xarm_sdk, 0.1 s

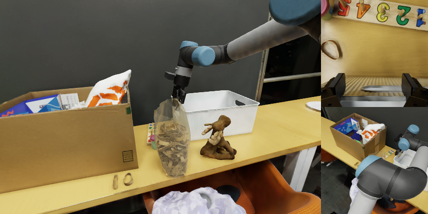R 834 -17 151, 8 21 -97, 92 -39 -1, 65. Camera 248 447 420, 79 -50 -34, -55 -84 -4
arm.set_servo_cartesian([834.1, -16.9, 151.2, -179.6, -13.0, 66.7])
arm.set_gripper_position(649)

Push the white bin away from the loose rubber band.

arm.set_servo_cartesian([828.9, -30.5, 156.2, -180.0, -13.0, 66.7])
arm.set_gripper_position(648)
